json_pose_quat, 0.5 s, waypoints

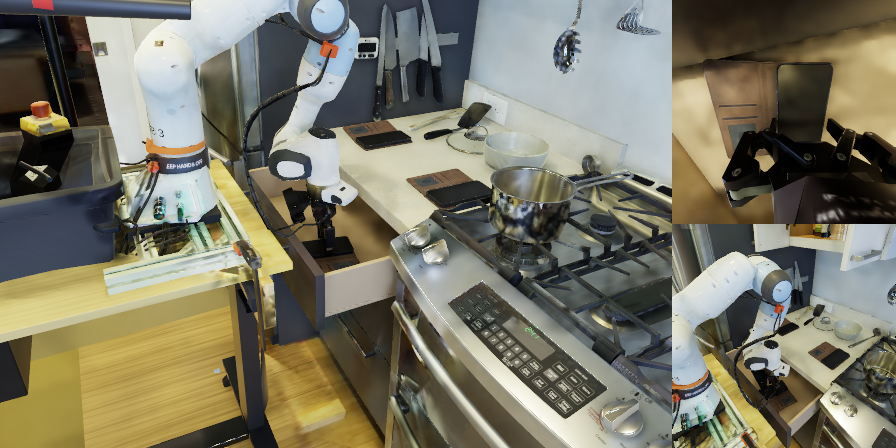R 340 -14 -177, 2 2 -100, 19 98 2, 88. Camera -135 -1142 638, 35 78 -52, 91 -41 0
{"arm": {"position": [0.340, -0.014, -0.177], "rotation": [0.008, 0.097, 0.995, 0.009], "gripper": 0.088}}

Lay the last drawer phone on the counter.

{"arm": {"position": [0.342, -0.014, -0.177], "rotation": [0.001, 0.091, 0.996, 0.006]}}
